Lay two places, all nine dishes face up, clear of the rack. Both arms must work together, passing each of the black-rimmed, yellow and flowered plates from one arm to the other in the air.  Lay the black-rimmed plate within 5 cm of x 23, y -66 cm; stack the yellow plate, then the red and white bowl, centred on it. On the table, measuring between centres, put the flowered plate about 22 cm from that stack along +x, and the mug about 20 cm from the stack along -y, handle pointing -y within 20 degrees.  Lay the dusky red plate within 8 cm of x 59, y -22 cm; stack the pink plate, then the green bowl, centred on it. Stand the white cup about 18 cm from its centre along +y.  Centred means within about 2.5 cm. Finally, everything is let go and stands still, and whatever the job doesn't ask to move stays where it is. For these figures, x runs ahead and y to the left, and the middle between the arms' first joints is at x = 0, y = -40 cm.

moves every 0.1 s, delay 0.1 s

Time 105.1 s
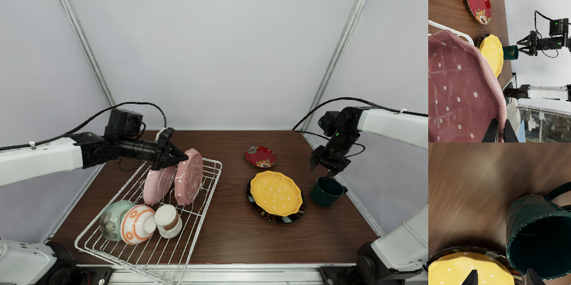C538 R597615349500600504559503419043 L479584341591539515540409488005

R470466503508480501500 L473497497490502481495
R470467501507481502500 L469500500489503478495
R470468500507480502500 L469501500489503477495
R471468500507481502500 L471500499490503476495
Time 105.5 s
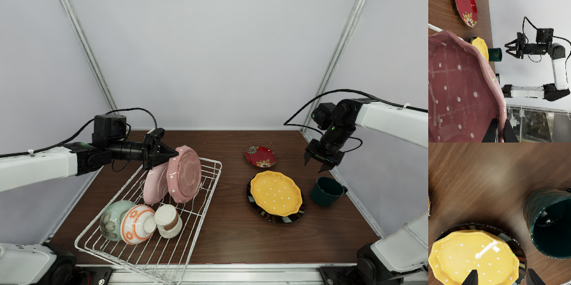C538 R588607351498599510574508433043 L469582343597519514520402495005

R470468500507480502500 L482494497493503481495
R469467500507480502500 L491491496494503487495
R469467499507480503500 L502486495494502495495
R469468499507480503500 L509485494494500501495
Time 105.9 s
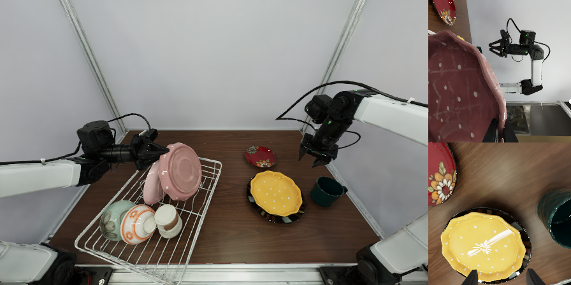C538 R580600351496599514585511448043 L465577343600502510503400494005

R469468498506480503500 L513482496493498506495
R468468498507480503500 L515475498495496509495
R468469498506480503500 L510479502495493510495
R468473497506480502500 L506491505493492512495
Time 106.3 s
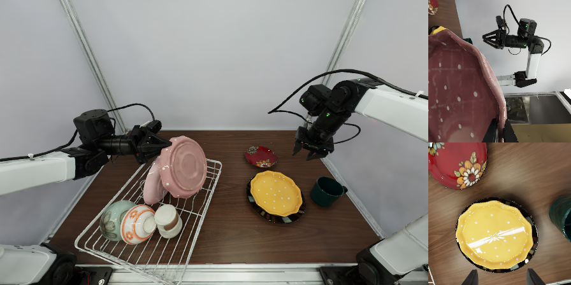C538 R572592351492598520593515465043 L471564339600503504503401489005

R469474497505480502500 L503502507491491513495
R469477497504480502500 L503505507490491514495
R477485498502485502500 L502509506491492512495
R485493499500491501500 L499513506492493510495
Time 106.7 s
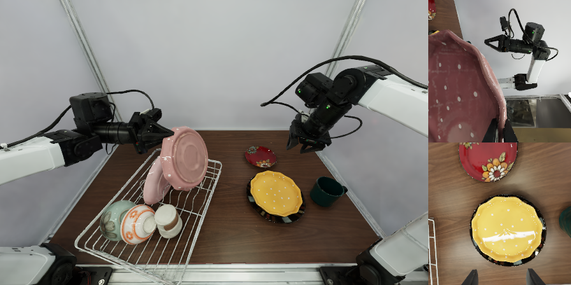C538 R564584350487596525597518482043 L473558339599510506510401489005

R492499500499495501500 L497519506492493508495
R493499501499496501500 L496520506492493507495
R492498502500496502500 L496517506493494506495
R492498502500497502500 L496515505494495505495
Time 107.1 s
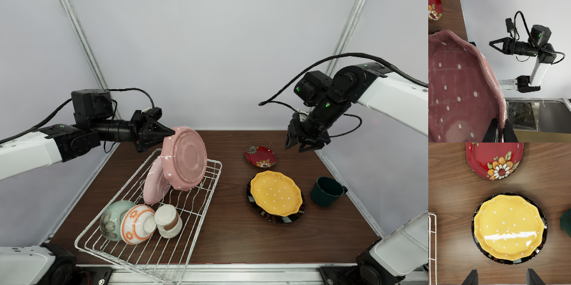C538 R564585350487596523597517485043 L473560340599513509514401492005

R493498502 L497512504495496504495
R495499501 L497509502496497503495
R497499501 L498505501497498501495
L499503500
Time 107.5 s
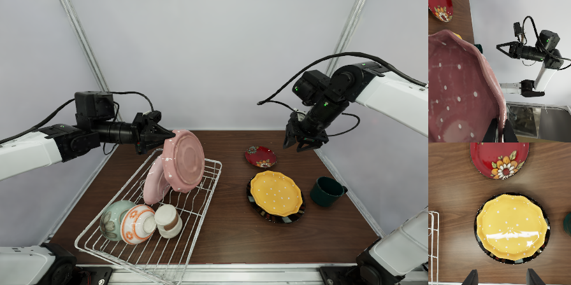C538 R562584350485596523597518486043 L473563341598517511518402496005

hold
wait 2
L510500504505500503495
L522500509510499507495
L532500512515498512495
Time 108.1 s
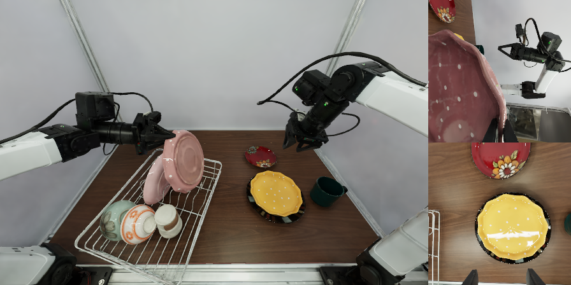C538 R562584350485596523597519487043 L474563341597519513520402495005

L539499515518497515495
L536500514519496518495
L531502511519495519495
L526502505519495521495
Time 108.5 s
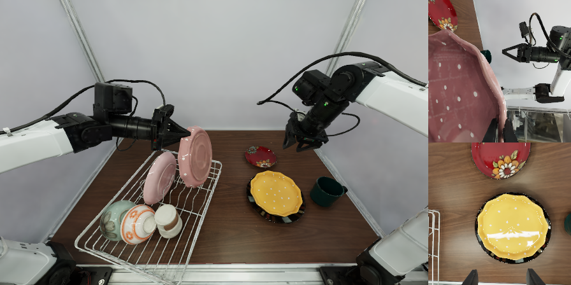C538 R562584350485596523597519487043 L485562342595528515530406482005

L522500501520496521495
L517499496520496522495
L514497495521497522495
L510496494521498522495
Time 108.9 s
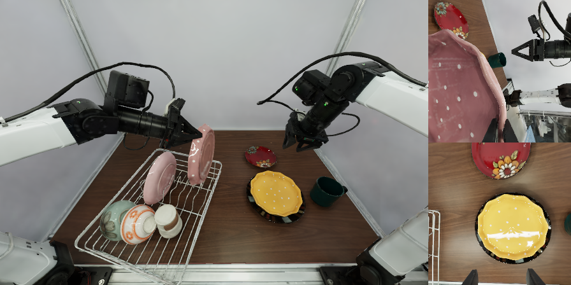C538 R562584350485596523597519487043 L492561339588542522547417469005

L508496494521499522495
L506497496522499522495
L506499496522500522495
L508501499523501522495
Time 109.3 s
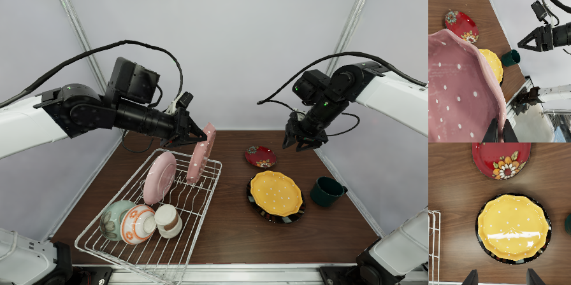C538 R562584350484596523597519487043 L495559333580553528560433456005

L510502502523502521495
L515505506524504521495
L519507510525504520495
L525511513525506520495
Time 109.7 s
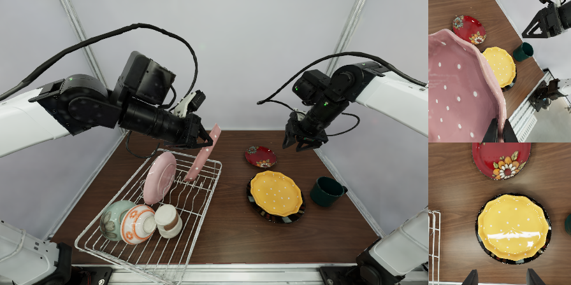C538 R562584350484596523597519487043 L499560329572562532567452443005

L529513514526507519495
L533517516526507519495
L536519517526508518495
L526512516522505513495
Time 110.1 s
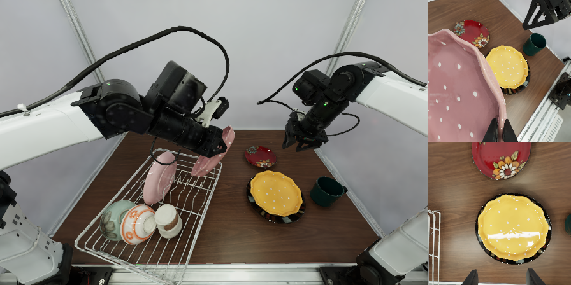C538 R562584350484596523597519487043 L509566330565567536567473431005

L526512516521505512495
L528511517522505511495
L528507518522504509495
L534513517522506509495
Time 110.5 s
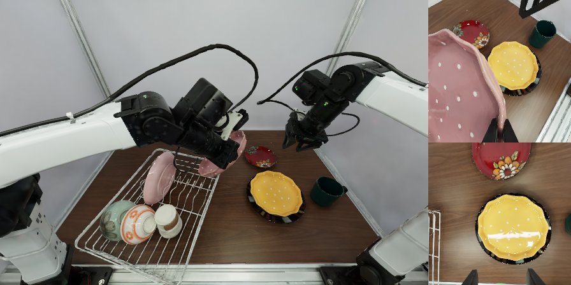C538 R562584350484596523597519487043 L518575331559570539562491422005

L534517516522506510495
L533515517521505509495
L535516517522505508495
L535517516522506508495
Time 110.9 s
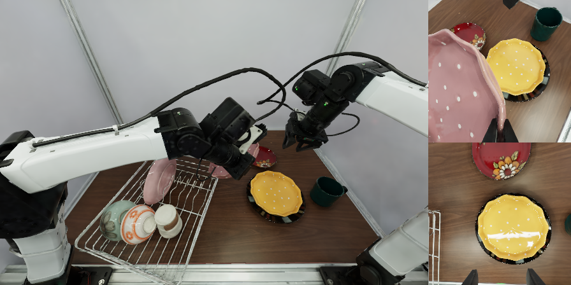C538 R562584350484596523597519487043 L527585331556572540555503416005

L533516516522506508495
L533517515522506508495
L531516515522505507495
L527513514521504506495
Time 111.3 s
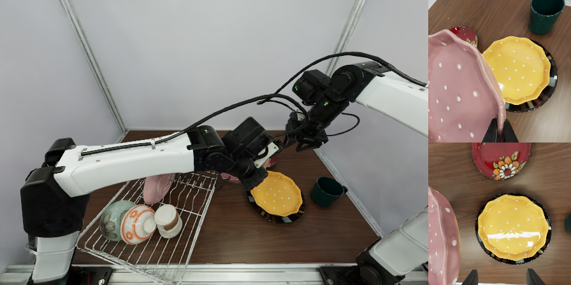C538 R562584350484596523597519487043 L536595331555573541546515412005

L521507514519502505495
L517502514518501504495
L514497515517500503495
L513496515517499502495
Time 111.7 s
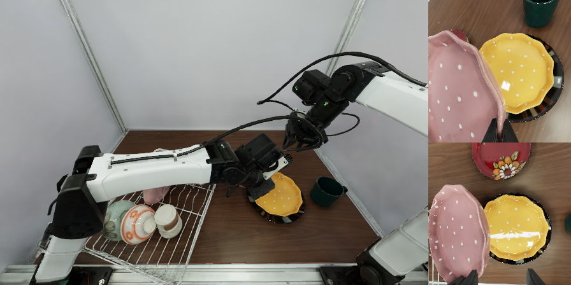C538 R562584350484596523597519487043 L541602331553573542539523411005

L512495515516499502495
L510496514515499502495
L509496513514498502495
L509496513514498502495
